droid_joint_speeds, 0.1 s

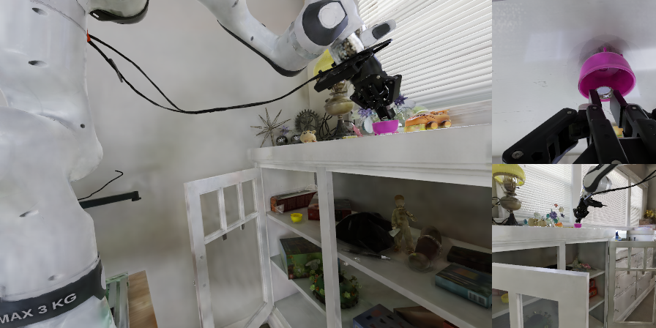R joints -17 8 3 -106 -4 145 7, 705 -173 54, 49 -16 -86, 29 96 -1, 18. Camera 108 -422 -7, 52 85 -7, 85 -53 -9

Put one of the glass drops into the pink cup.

[0.00, 0.04, 0.00, -0.01, 0.00, 0.04, 0.00, 1.00]
